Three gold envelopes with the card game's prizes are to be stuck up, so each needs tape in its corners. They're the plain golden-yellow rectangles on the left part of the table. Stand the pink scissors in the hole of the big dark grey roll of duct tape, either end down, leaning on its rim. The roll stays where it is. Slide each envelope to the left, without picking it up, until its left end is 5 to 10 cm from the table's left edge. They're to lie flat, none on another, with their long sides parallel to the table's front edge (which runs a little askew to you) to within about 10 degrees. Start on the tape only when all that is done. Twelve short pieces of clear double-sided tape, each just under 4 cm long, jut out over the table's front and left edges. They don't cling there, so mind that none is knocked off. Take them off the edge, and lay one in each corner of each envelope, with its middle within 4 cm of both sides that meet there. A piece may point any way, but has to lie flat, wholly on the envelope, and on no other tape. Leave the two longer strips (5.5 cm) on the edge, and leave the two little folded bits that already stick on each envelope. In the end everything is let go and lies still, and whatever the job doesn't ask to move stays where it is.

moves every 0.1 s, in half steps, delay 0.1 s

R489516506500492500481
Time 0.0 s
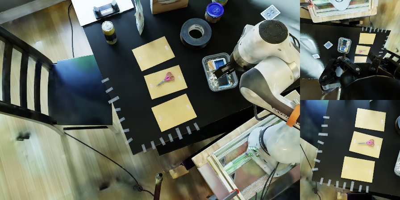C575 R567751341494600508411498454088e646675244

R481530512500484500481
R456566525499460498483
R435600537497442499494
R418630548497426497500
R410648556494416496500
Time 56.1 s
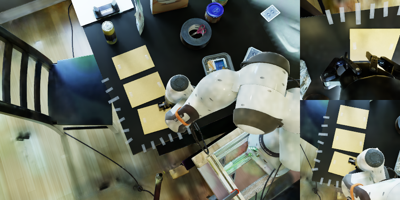C575 R519845329497600497404496471074e568682301

R488500502503504507500
R485496501503504507500
R484494502503504507500
R484492502503504507500
R484492502503504507500
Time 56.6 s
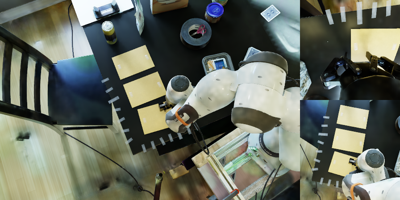C575 R520846328497600497404496472074e567683302

R487494501503502507500
R492496501
hold
R505500502
R505500502
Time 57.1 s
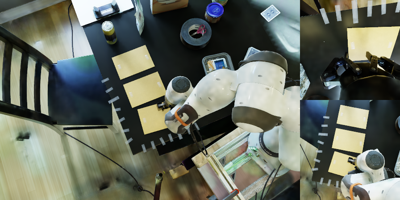C575 R517845329493600498404493474074e567683303

R504500500
hold
hold
hold
hold
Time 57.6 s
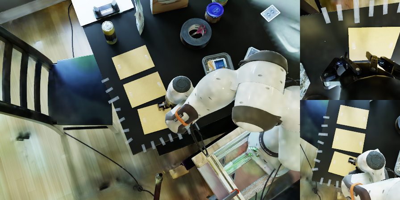C575 R518845329493600498404493473074e567683303

hold
R499502498
R499506496
R499510496
R499512498
R500512500
R499512503
R499510503
R497508503
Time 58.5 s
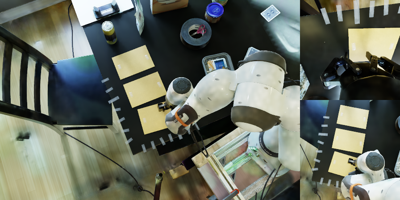C575 R518846328493600499404493473074e567684303

R496506501
R496506501
R494506502
R494504502
R494504502
R496502501
hold
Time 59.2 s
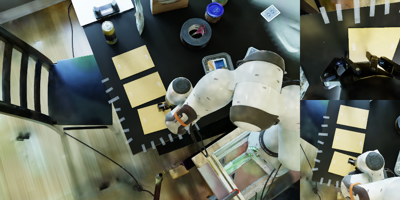C575 R518847328493600499404493473074e566685303

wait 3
R497498499
R495498498
R486498497499496498500
R480500497499492498500
R474500495499486498500
R474500495499482496500
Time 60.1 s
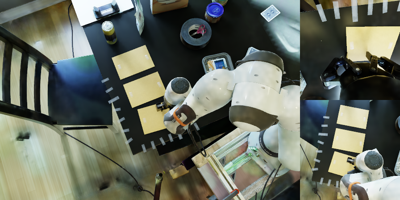C575 R515847329492600499405492471074e566685303

R483502496499484496500
R492502497498488494500
R501502497498492494500
R506502498498496494500
R506502498498496494500
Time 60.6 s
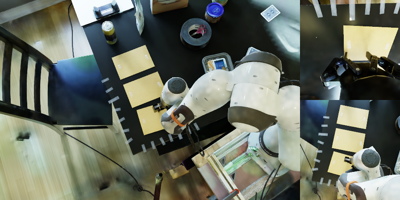C575 R512847328491600498406491466074e565686303

R507502497498496494500
R506502500
R506502500
R506502500
R504502500
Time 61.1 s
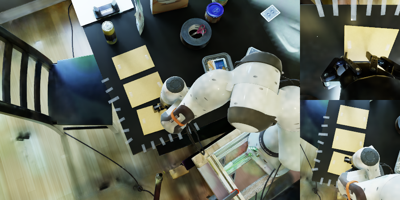C575 R512847328493600497407493463074e565686303

R504502499
R504488499
R504472499
R496456501502496499500
R488440502503488501500
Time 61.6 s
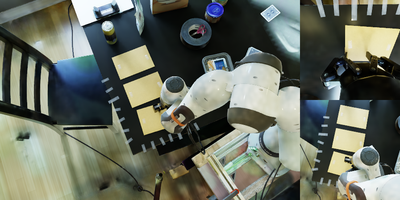C575 R513847329495600498407494463074e565685302

R445434519503464503460
R408432535503444503460
R373448555506424504460
R351464569507412506470
R339484576507404508480
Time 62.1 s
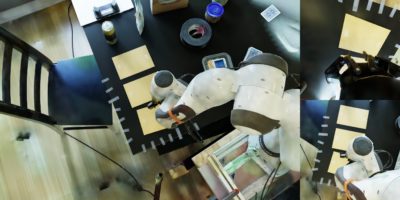C575 R503839333495600499418496443051e567683301

R332502581507402508490
R327514580505400509500
R322518578504400509500
R319518575502402510500
R319514575500404511500
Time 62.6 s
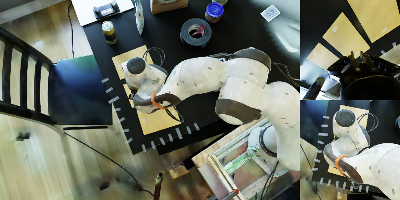C575 R474835349493600501473499404030e559696310

R328514570499412513500
R337512566497418514500
R355516557497430514500
R368518552495438515500
R393528539494450513500
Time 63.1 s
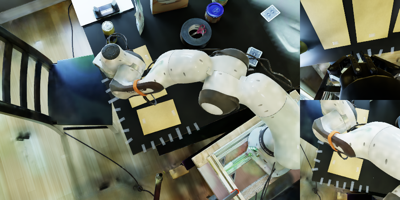C575 R449837360491600497525500403030e552717320

R413534531494462513500
R438534522496476512500
R455528517496486512500
R466514511497492510500
R472500506497494508500
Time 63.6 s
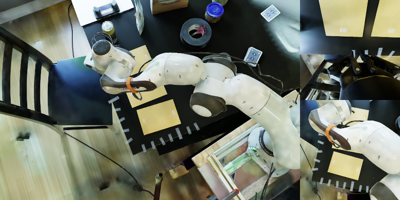C575 R440844364490599494543499410030e549737322

R475488503497496508500
R477486500495496508500
R480486499495496508500
R482488498497496508500
R487492499496498506500
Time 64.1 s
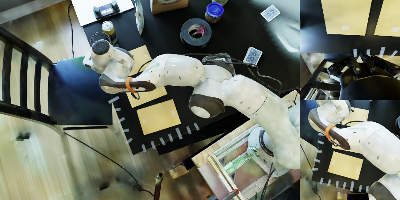C575 R438844365489599494544500410030e549740322

R492496501496498506500
R496498501
hold
hold
R497500497
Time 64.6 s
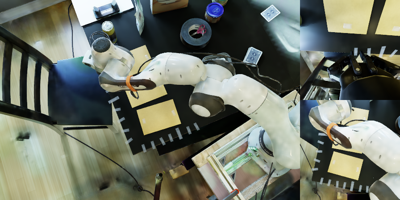C575 R437843365487599493545499411030e549741323

R496500495
R497500497
hold
hold
hold
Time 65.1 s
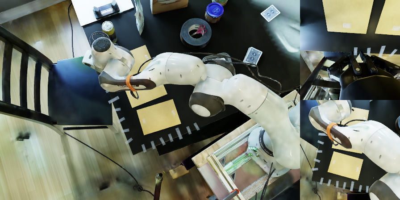C575 R437843365486599492545499411031e549741323

hold
hold
hold
hold
hold
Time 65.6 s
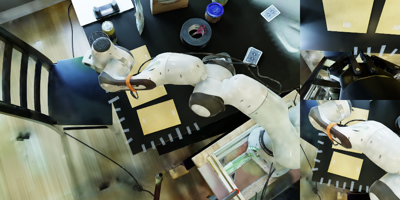C575 R436843365486599492545499411031e549741323

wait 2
R501506502502504499500
R499510503502508499500
R499512503501508497500
R499512503499506498500
R496510501
R495508504
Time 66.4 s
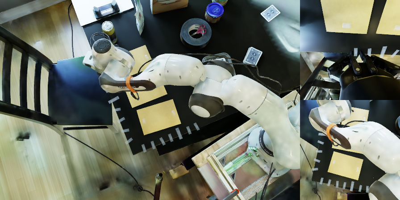C575 R437845365486599492544499410031e549742322

R495506504
R494506502
R496504501
R498504501
R498504501
